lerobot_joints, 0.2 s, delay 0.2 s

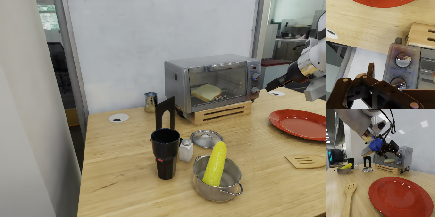R joints -36 7 4 -128 -151 171 136, 533 -309 164, 61 -48 -63, 43 87 -24, 88. Camera 308 528 407, 66 -63 -41, -70 -72 -3
{"j1.pos": -36.0, "j2.pos": 7.1, "j3.pos": 3.7, "j4.pos": -128.0, "j5.pos": -150.9, "j6.pos": 171.2, "j7.pos": 135.5, "grip.pos": 100}

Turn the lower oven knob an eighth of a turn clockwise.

{"j1.pos": -36.1, "j2.pos": 6.5, "j3.pos": 4.0, "j4.pos": -128.6, "j5.pos": -150.0, "j6.pos": 170.2, "j7.pos": 134.6, "grip.pos": 100}
